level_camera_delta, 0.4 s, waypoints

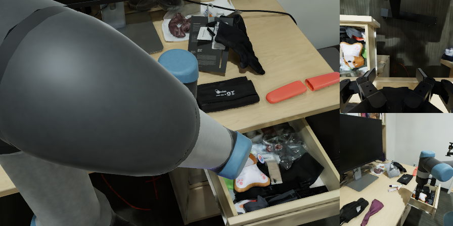R 17 800 528, 1 100 0, -95 1 -30, 85. Camera 851, 0 78 63, 100 0 0

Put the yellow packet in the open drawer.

R429454504500500500501
